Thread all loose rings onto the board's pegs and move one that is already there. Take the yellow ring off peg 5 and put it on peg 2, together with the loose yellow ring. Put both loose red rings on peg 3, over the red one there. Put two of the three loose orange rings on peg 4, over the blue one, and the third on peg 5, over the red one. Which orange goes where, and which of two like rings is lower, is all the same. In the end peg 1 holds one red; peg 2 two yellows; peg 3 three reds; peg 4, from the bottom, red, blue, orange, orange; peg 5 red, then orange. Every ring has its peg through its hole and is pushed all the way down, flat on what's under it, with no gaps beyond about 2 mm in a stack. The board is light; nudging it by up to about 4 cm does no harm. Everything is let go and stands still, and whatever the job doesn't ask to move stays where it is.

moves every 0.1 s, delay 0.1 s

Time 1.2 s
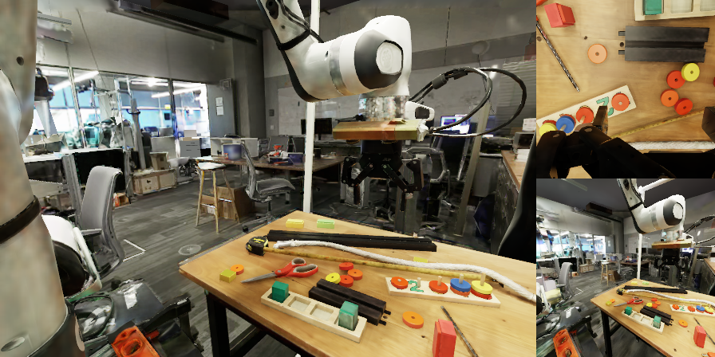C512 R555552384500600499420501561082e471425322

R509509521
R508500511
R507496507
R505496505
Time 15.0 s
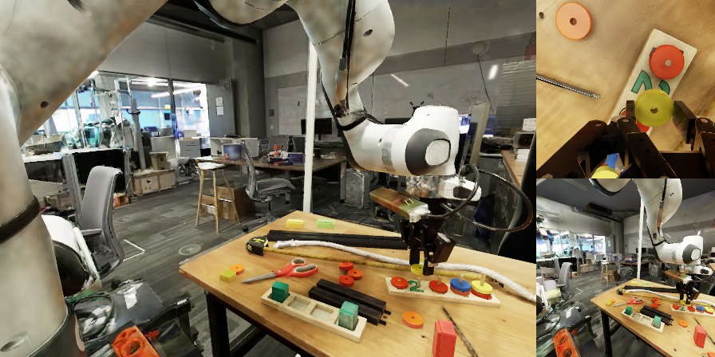C512 R583586385499600499485501599036e497455337

R500510500
R502507501
R503505502
R504503502
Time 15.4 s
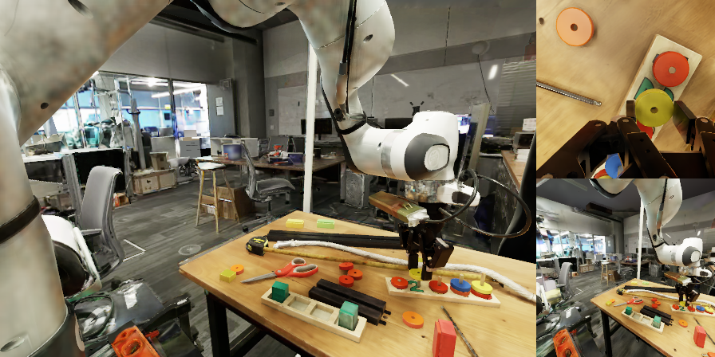C512 R582589384498600498485501599036e498456338

R504503503
R504503503
R503503502
R501502501
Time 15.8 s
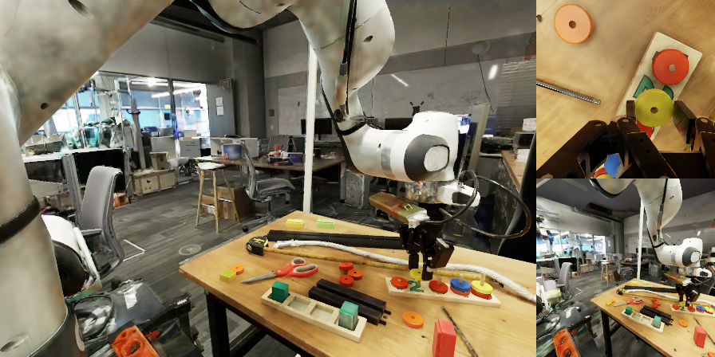C512 R583589385499600499485501599036e498456338

hold
R499502500
R499503500
R499504500
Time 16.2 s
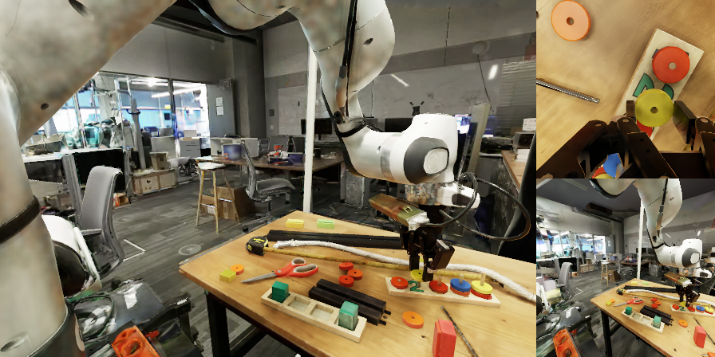C512 R583590385500600500485500599036e498457338

R499505500
R499505500
R499506500
R499506500
R499506500
R499506500
R499506501
R499506500
R499506500
R499506500
R499505500
R499505500
R499505500
R499505500
R499505500
R499505500
R499501500
R499498500
R500496501
R500494502
R500494502
R500495502
R500495502
R500495502
R500495502
R500495502
R500495502
R500495502
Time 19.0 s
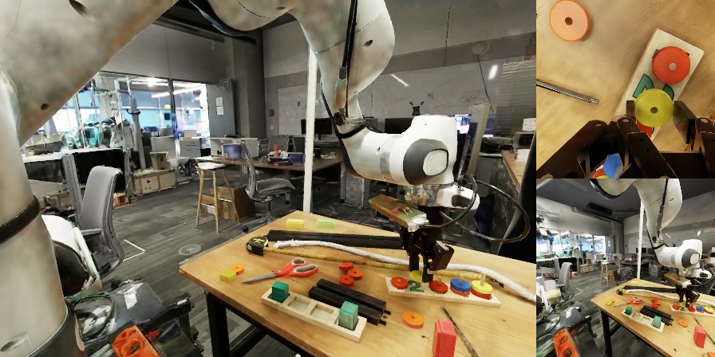C512 R583590385500600500485500599036e498457338

R500496501
R499497499
R498499498
R498502498
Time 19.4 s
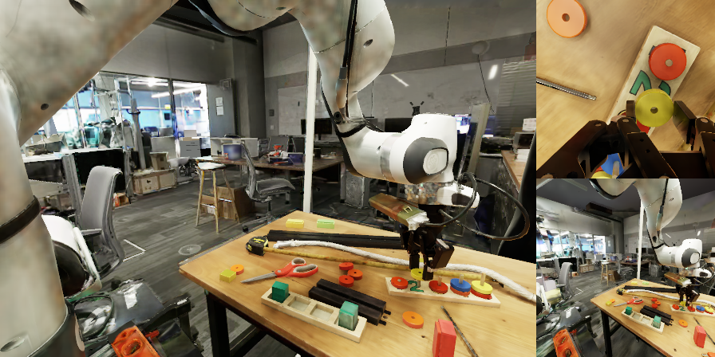C512 R584590386501600500485500599036e498457338

R498504498
R498506498
R498507498
R498509498
R498509498
R499508498
R499507499
R499506499
R500506499
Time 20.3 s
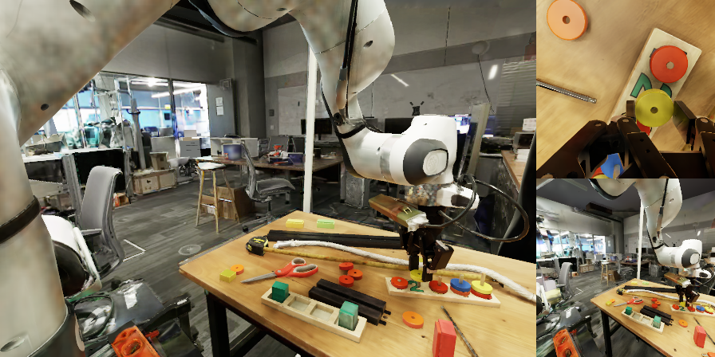C512 R583590386500600500485500599036e498457338

R500506499
R500505499
R500504500
R501502500
R502501501
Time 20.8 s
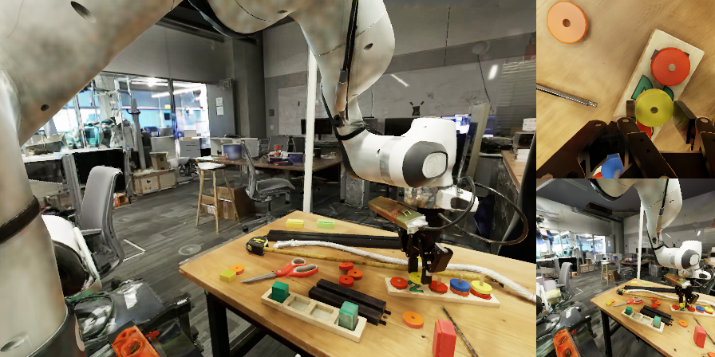C512 R583592385500600499485500599036e499458338

R502500501
R502500501
R502500501
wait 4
R501503500
R502506501
R503509501
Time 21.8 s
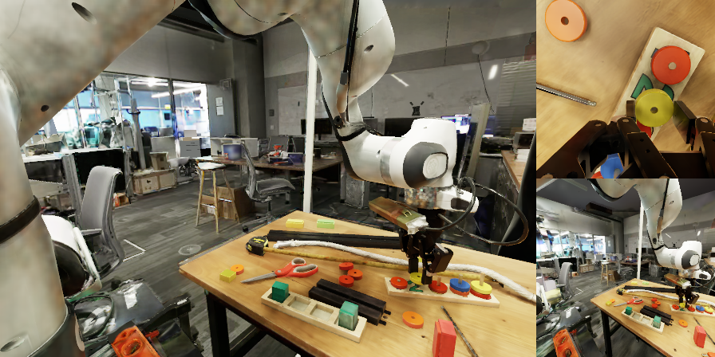C512 R583592386500600500485500599036e499459339

R504512501
R504511501
R504510501
R503506501
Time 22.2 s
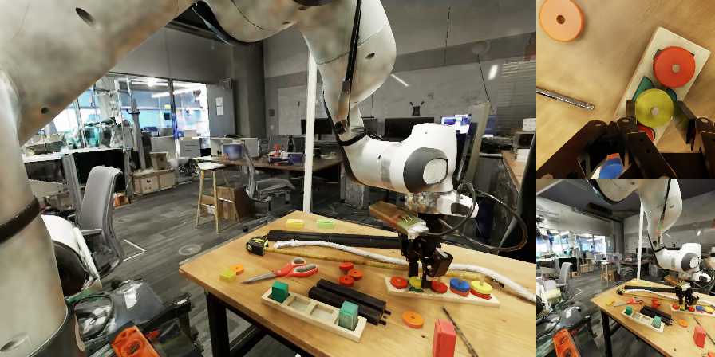C512 R583595386499600499485501599036e500461339

R503503501
R502502500501500499514
R502502500501500499514
R502502500501500499514
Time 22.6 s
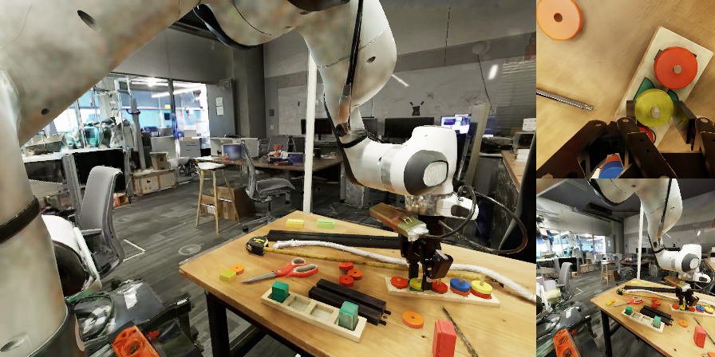C512 R584596386499600499485501599041e500462339

R502501500501500499509
hold
hold
hold
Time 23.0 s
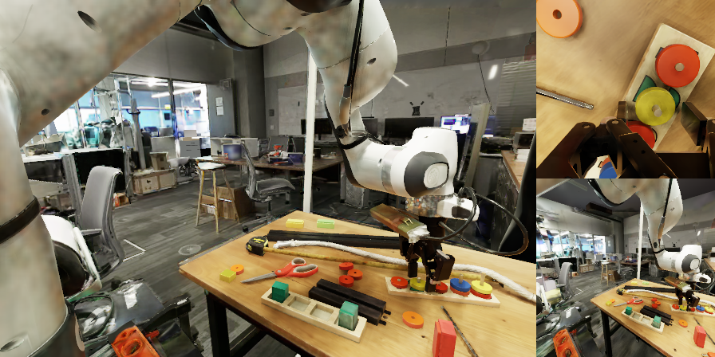C512 R584596386500600500485500599050e500462339

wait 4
R499494499
R499487499
R499474499
R498462499
R501455497
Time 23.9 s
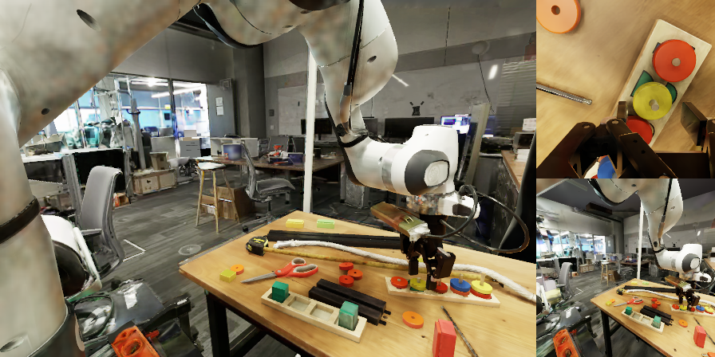C512 R585594387501600501485499599050e500461339

R502454493
R511463488498500501500
R521474485
R532486483498500500500
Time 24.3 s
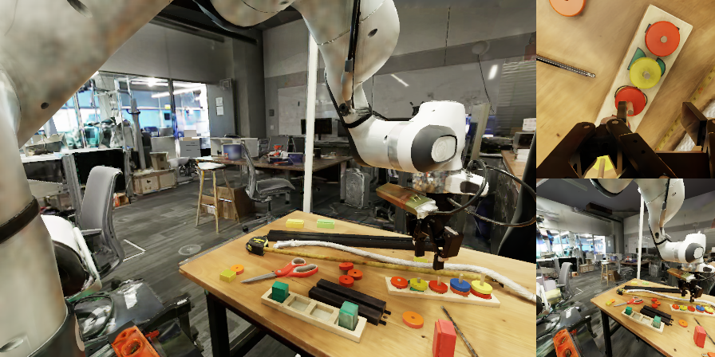C512 R590582386503600502485498599050e499456336

R540495483
R541501486
R540506489498499500500
R535507493
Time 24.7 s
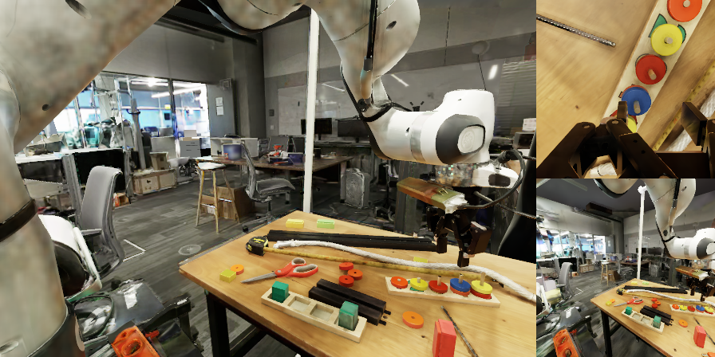C512 R601579381504600503486498599050e502459334

R530506495
R523504497
R519503498
R516502499498500500500
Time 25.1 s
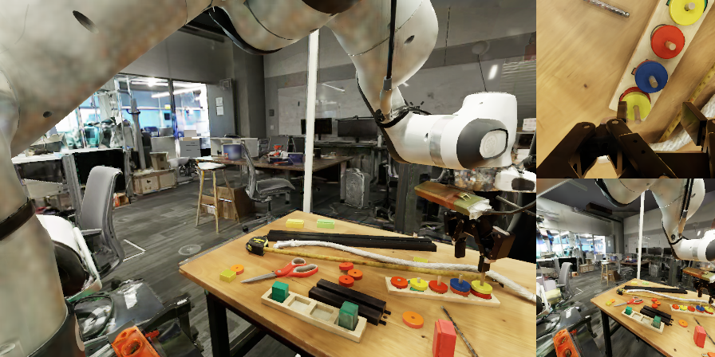C512 R608581379505600503485498599050e505465333

R514501498
R512501498
R511501497
R512501496497499501500
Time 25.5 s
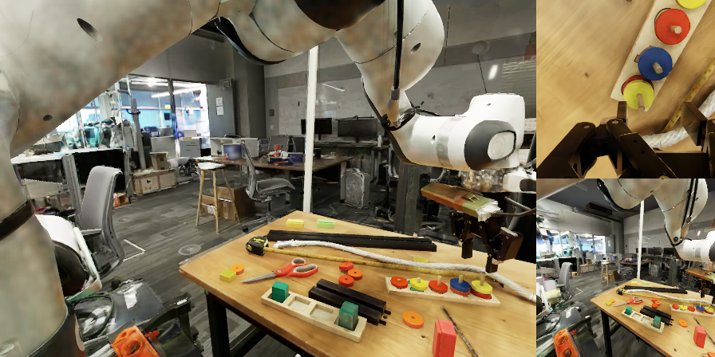C512 R611581379506600503485498599050e507468333

R511501496497499501500
R508501497
R505501497
R502500498
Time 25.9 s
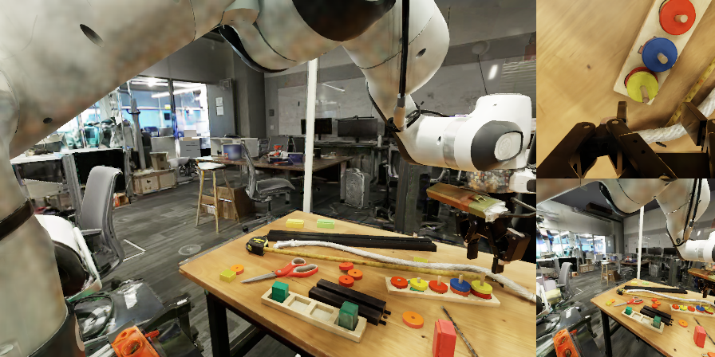C512 R613582379506600503485498599050e508471333

R501499497497500501500
R501499498
hold
hold
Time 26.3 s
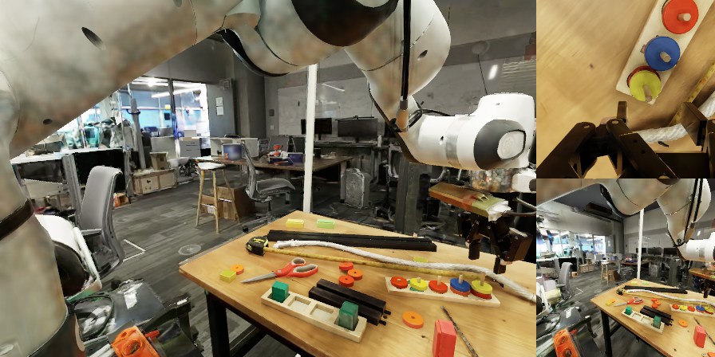C512 R614581378505600502485499599050e508472333

hold
hold
hold
hold
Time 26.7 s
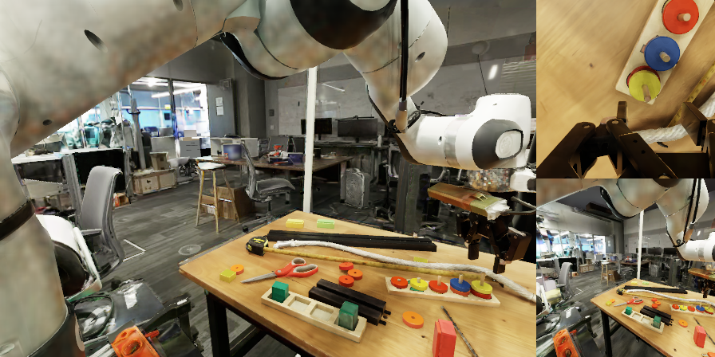C512 R614582379505600501484500599050e508473334

hold
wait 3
R500506499500501500506
R499512498500501500506
R499519498500501500505
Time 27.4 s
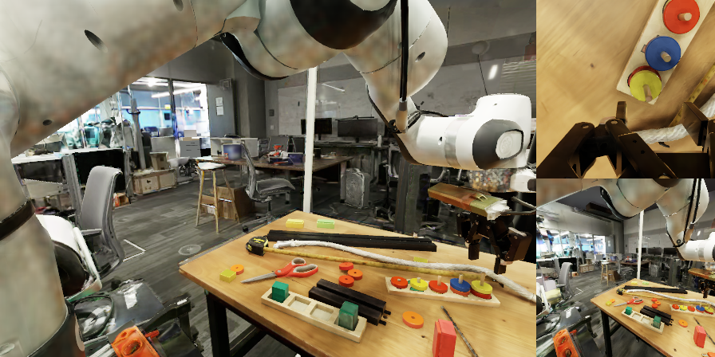C512 R614582378505600500485500599056e508473334

R499522498
R500521499
R503515500
R504512501
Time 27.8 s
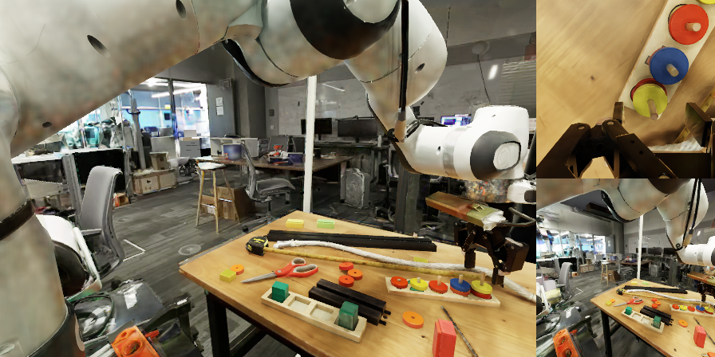C512 R612588377503600499486501599056e509475334

R504510501
R504510501
R504510501
R503511501
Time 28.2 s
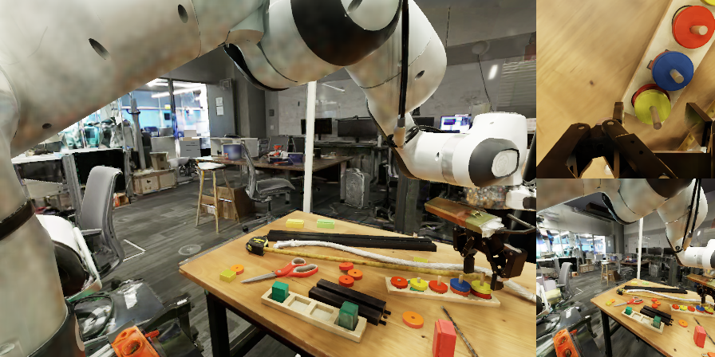C512 R612591377503600499486501599056e509476334

R503510501
R504508502
R504505502
R504503502
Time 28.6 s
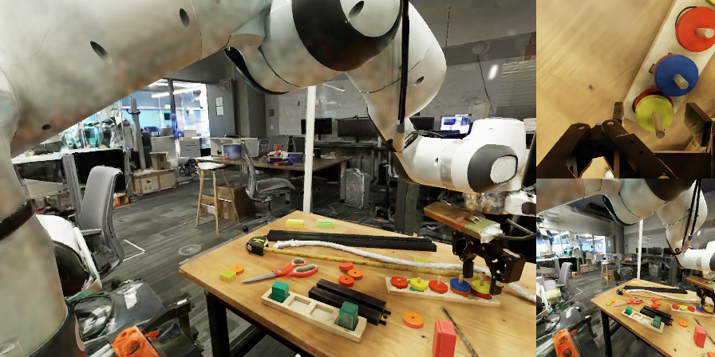C512 R611593377503600499486501599056e509477334

R505502502
R505501502
R505501502
R503502502
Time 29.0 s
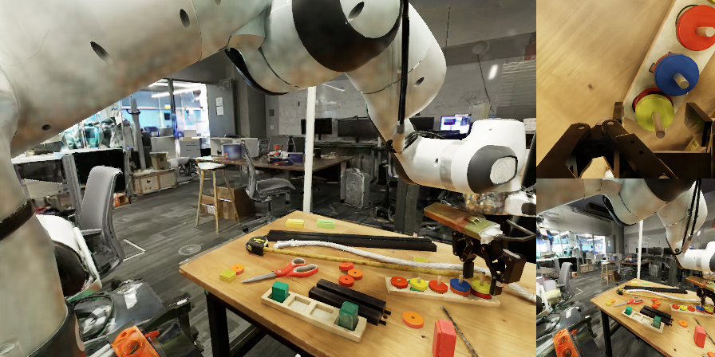C512 R612593377504600500486501599056e509478334

R502502501
hold
hold
hold
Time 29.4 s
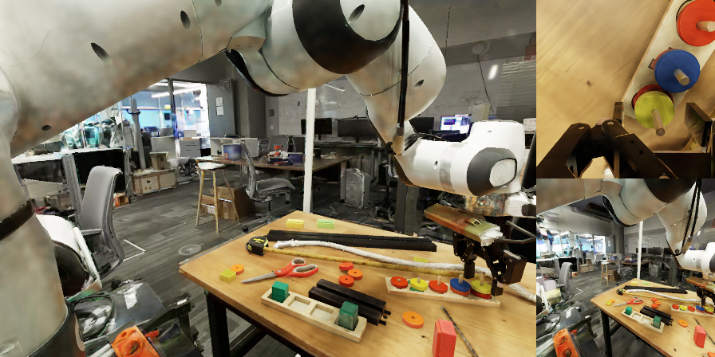C512 R613593377505600500486501599056e509478334

hold
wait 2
R499499501501500501460
R499499501501500501460
R499499500501500500460
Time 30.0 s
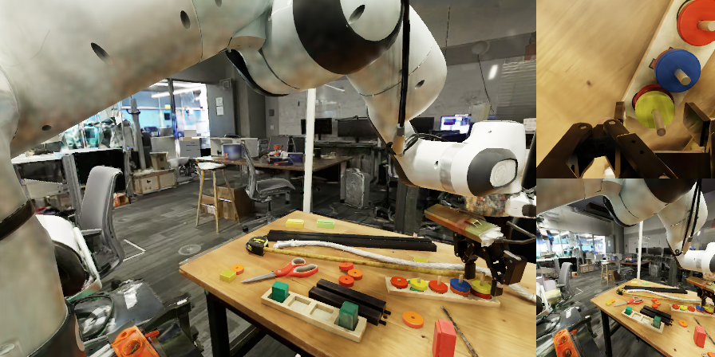C512 R613593377505600500486500599049e509478334

R499499500500500500460
R499499500500499500465
R499499500500499500465
R499499500500499500465
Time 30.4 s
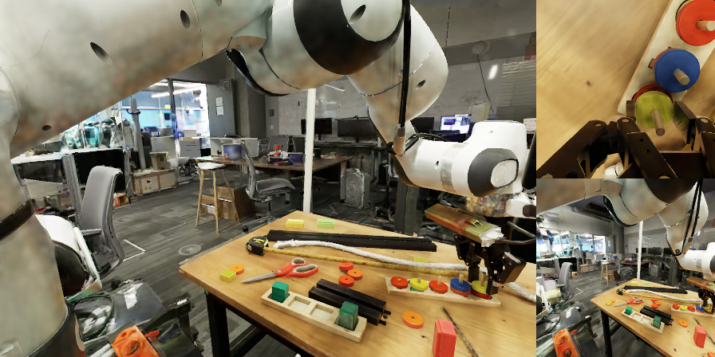C512 R613593377505600501486500599036e509478334

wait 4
R496495498
R492492497
R492485497
R493480497
